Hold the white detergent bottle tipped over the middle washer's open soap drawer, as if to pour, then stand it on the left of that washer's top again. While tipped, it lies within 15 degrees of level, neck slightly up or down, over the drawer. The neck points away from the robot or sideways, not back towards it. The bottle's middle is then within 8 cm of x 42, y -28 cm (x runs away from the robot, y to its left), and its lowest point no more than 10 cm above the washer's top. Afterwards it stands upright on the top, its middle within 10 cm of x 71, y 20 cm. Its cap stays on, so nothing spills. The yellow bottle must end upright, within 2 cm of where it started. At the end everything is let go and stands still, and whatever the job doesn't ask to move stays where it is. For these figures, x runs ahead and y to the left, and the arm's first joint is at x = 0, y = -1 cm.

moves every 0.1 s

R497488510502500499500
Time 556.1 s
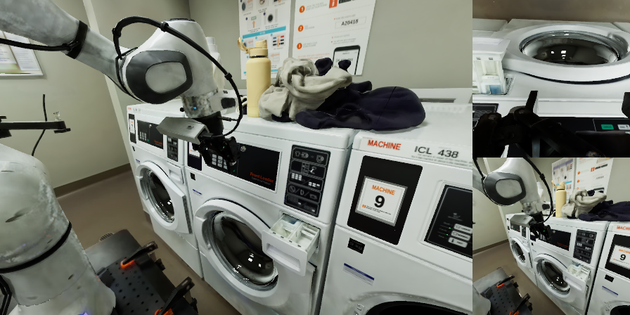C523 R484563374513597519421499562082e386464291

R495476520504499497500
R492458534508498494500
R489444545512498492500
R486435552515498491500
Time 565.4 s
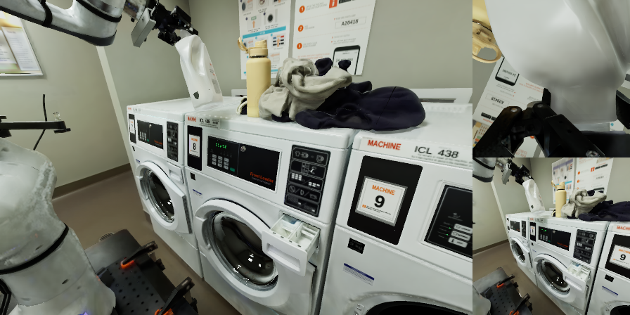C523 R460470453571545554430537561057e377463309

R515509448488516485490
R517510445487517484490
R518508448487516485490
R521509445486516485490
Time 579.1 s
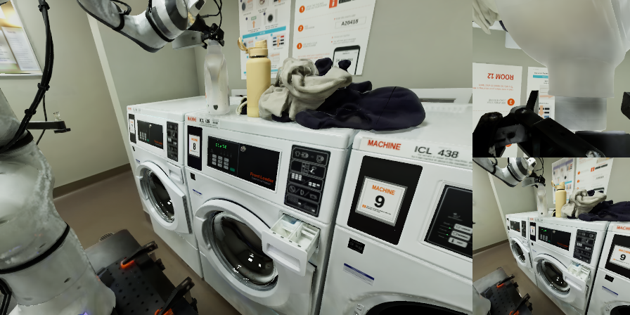C523 R477472488545543578412503548081e409460331

R480488460496501502500
R477477451495501501500
R475474444493501501500
R481490453492501502500
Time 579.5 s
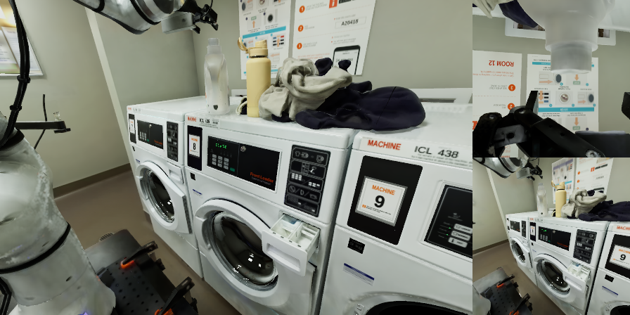C523 R473459481545541580412502548081e403459326

R488509465492501502500
R495525477492501502500
R499534485492500503500
R500535488492500503500
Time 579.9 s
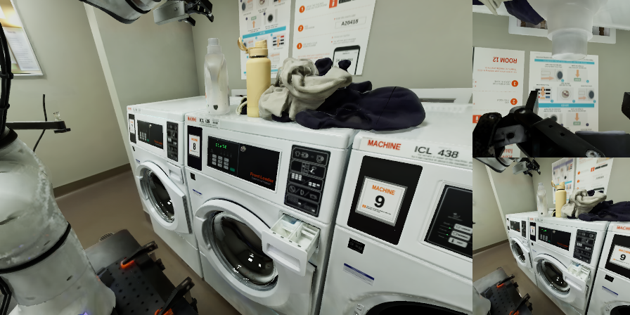C523 R470454475546542579413503549081e399459321

R500531488493500503500
R499525489494500502500
R497517490495500501500
R497509493
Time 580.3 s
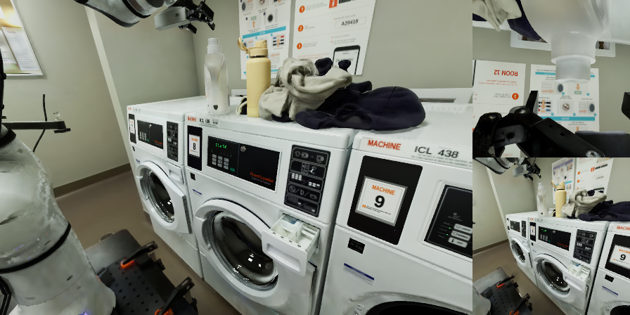C523 R470461473545547576413504549081e398459320

R498503496
hold
hold
R501499502
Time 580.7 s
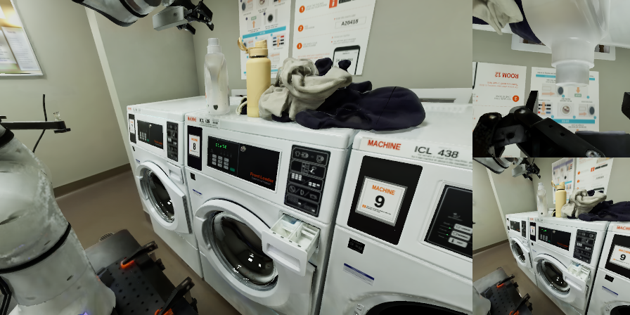C523 R469462472545548576413505549081e397459319

R501499503
R501499503
R501499503
R501499503
R501499503
R501499503
R501499503
R501499503
R500498502
R500497502
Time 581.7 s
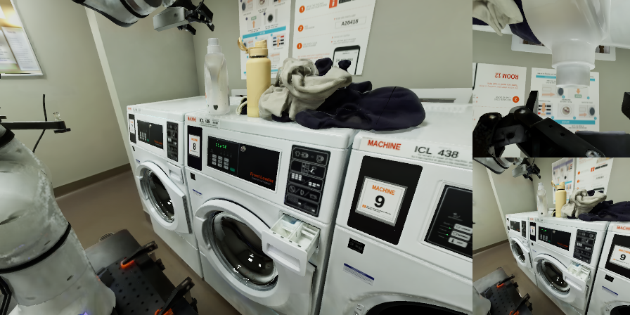C523 R470462472545548576413504549081e397459319

R500497502
R500498501
hold
hold
